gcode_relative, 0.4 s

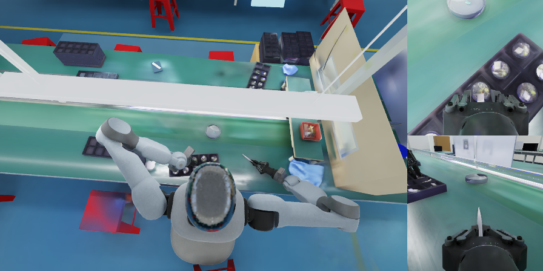R 350 -298 10, 55 72 -43, 80 -60 1, 9. L 321 102 27, 30 -22 -93, -58 -81 0, 41. Camera -34 18 1237, 41 2 -91, 8 -100 1

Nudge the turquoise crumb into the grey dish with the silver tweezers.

T1 G91 G1 X-0.3 Y0.0 Z-0.5 A0.0 B0.0 C0.0 S0.0
T2 G91 G1 X-0.4 Y-0.4 Z-1.8 A0.0 B0.0 C0.0 S28.1
